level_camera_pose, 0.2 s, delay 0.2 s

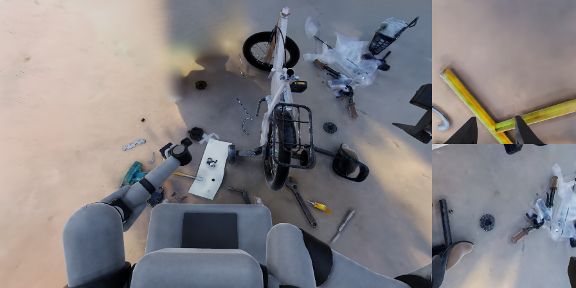R 498 401 289, -11 71 70, 44 -59 67, 89. L -233 863 332, -24 96 12, 67 25 -70, 26. Camera 933, -1 90 43, 100 1 0
R625600322489571570544441567089 L442716333476596512567525430026

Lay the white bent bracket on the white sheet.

R625600322489571569544441567089 L433716336481597512586523454027
